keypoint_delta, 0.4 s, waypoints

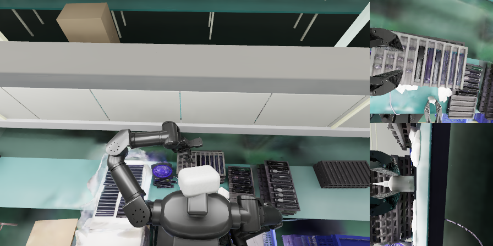R 200 1365 233, -12 31 94, -99 0 -13, 35. L 38 1119 445, 34 94 3, 11 0 -99, 38. Camera 1417, 0 84 54, 100 0 0

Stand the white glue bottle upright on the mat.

R497512497490492501516492505 L500500500501500496500500505
